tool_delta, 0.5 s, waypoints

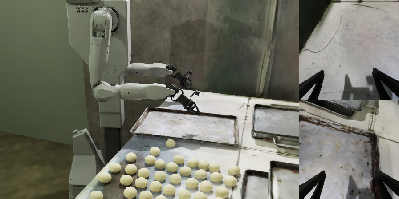R 301 733 1768, 77 62 -15, -6 -17 -98, 89. L 333 749 2361, 77 63 2, -9 14 -99, 89. Base. Camera 881, 0 34 94, 100 0 0

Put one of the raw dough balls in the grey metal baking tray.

R500500500500500500499 L500500500500500500499 B523510509
